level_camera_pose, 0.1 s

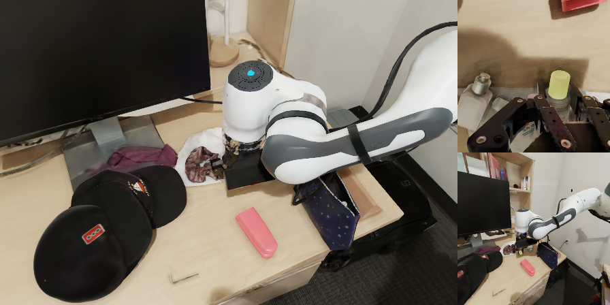R 25 668 435, -2 100 10, -97 0 -26, 34. Camera 686, 0 79 61, 100 0 0
R506667359498600510403500474034

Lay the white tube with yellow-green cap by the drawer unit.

R506660359497600510403500474021
